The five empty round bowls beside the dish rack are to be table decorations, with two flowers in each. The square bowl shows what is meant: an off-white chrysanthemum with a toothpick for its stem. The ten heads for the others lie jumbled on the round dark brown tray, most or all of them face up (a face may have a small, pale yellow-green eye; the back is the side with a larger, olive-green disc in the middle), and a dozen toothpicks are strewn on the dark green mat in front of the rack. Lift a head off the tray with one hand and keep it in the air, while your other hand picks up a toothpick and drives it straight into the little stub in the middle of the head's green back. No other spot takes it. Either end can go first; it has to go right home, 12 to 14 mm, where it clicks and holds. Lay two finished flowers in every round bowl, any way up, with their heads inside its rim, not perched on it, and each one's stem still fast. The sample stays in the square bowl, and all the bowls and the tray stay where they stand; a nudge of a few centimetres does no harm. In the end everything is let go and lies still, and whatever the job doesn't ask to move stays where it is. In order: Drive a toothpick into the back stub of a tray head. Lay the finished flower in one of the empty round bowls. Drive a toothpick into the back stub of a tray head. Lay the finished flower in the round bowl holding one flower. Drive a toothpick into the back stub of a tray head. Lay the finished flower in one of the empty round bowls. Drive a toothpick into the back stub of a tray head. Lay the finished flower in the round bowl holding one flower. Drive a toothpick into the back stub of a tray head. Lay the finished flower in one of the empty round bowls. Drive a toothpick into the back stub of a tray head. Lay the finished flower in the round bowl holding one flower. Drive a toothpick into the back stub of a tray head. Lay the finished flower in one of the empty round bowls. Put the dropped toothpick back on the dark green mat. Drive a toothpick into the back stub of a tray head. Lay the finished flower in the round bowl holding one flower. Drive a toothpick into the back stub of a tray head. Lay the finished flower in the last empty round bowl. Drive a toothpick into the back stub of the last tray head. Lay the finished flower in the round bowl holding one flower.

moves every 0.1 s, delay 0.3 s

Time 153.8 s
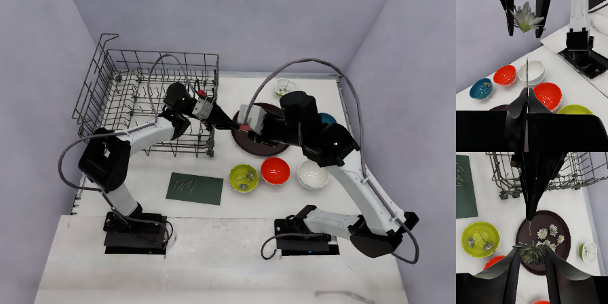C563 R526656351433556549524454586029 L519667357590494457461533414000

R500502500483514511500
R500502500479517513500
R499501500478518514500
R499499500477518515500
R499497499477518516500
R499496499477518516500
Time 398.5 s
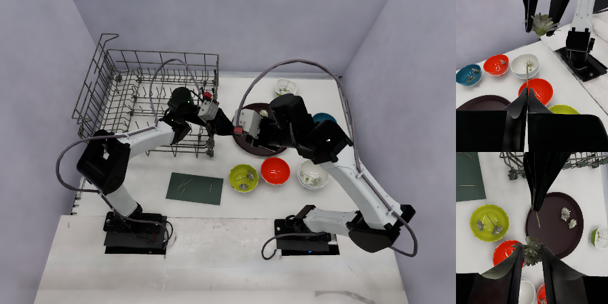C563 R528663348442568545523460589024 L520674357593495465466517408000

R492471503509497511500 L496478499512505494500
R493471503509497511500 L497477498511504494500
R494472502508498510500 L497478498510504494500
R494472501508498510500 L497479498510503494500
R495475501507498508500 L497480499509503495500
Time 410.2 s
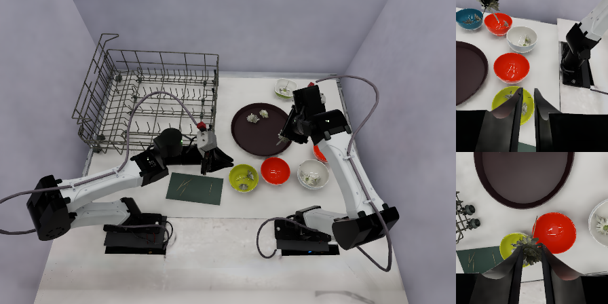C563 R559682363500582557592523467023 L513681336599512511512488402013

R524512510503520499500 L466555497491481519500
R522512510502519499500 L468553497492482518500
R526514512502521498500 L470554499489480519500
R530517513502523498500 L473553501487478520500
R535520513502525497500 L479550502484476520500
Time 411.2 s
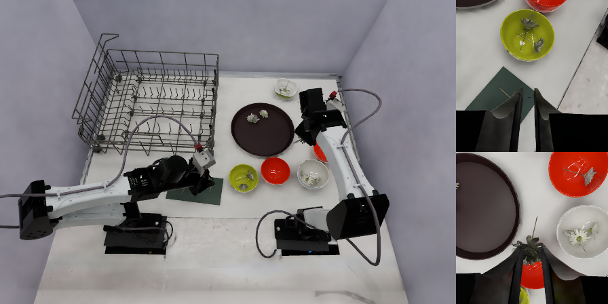C563 R580694369537581545569509428023 L498709330577551538553481417013

R539521511503528494500 L489527505488471514500
R539520511503528493500 L488527505491470514500
R538521510503528493500 L486526505496469514500
R537520511504527493500 L484524507500468515500
R532521511506523494500 L483522508503468514500
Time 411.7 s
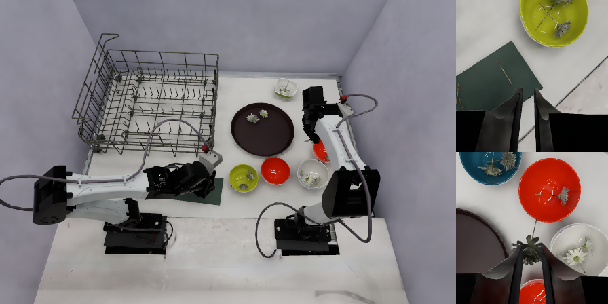C563 R594704373556578528545500411023 L497719330556570546576479438013

R526518512507518495500 L482519510505470513500
R519514511508513497500 L481516510506474512500
R513514507507509498500 L481515510505479510500
R509515504506507499500 L483515510505483508500
R507516500504505500500 L484515509505487507500
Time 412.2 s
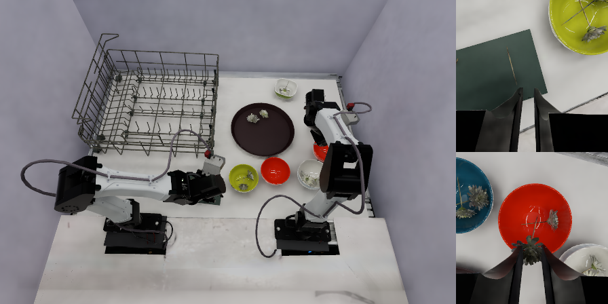C563 R606716375568573510521494402023 L497726329530577556593490463013

R505515500503504500500 L485513507504490507500
R505513499503504500500 L487511506504492507500
R504511499503503500500 L487510507504493507500
R504510499503503501500 L487510506504493507500
R504510498502503501500 L487510506504493507500
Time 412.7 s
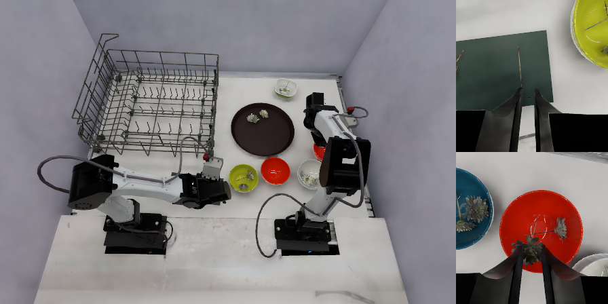C563 R608721377569571509517497401022 L495731330519577561597495477013

R505510499502503501500 L488509506504494506500
R503508498501503501500 L488507506504495506500
R502505497 L488504507504496506500
R502502497 L489503506504496506500
R502501497 L489503506504496506500
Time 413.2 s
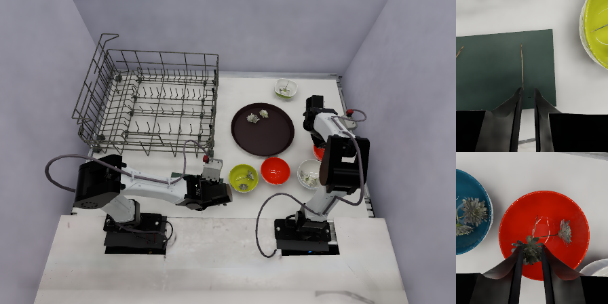C563 R609724378570571510516498401022 L495734330515577562598496480013

R502501497 L489503506504496506500
R502501496 L488503506504497506500
R501501496 L489502505503497505500
R500501497 L492501504502498504500
L495501502
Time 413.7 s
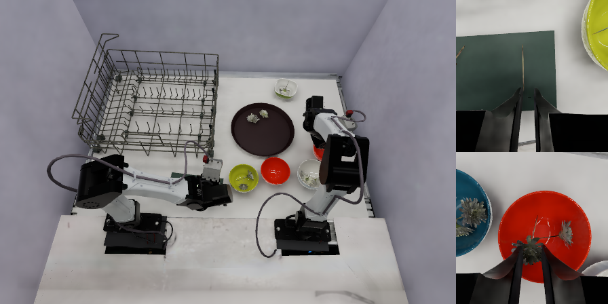C563 R609725378570571509515498401022 L494734331513576563598498482013

L497501501
hold
hold
hold
hold
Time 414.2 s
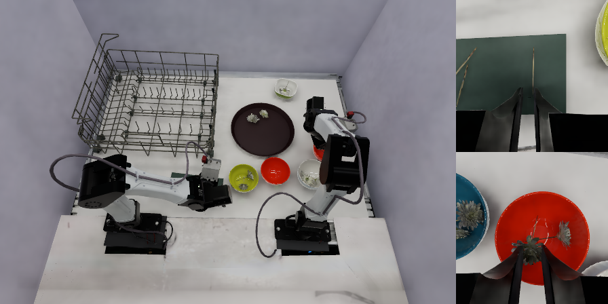C563 R610726377570571508513499401022 L492735332508575566599503484013

hold
hold
hold
R499499500500500500523
R499499500500500500523
R500499500500500500519
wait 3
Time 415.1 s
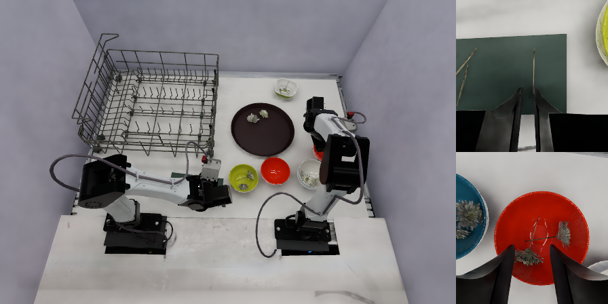C563 R610726377570571508513498401044 L492735332508575566599503484013

hold
R495481501501498500500
R491462502501496500500
R486459507501490500512
R483461514502485500512
R480479516500478500509
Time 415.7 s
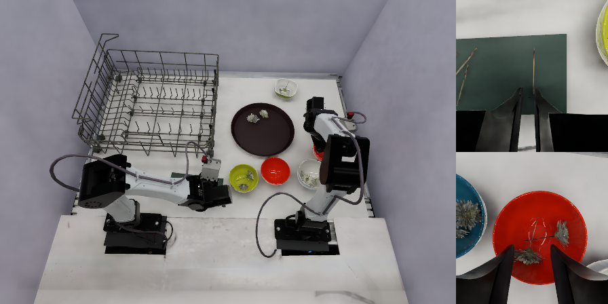C563 R609725376570571507513497401045 L492735332508575566599503484013

R479494518498473501500
R478501522499470501500
R477504524500469501500
R476503527501468500500
R476502530503467500500
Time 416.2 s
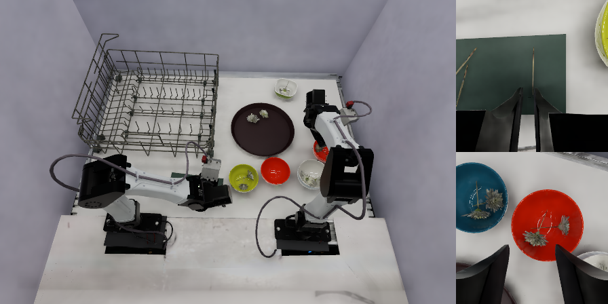C563 R605714379567571521530500405056 L492735332509575566599502484013

R475501530504466500500
R475500531504466500500
R474498532505466500500
R473498533505466500500
R472498532505466500500
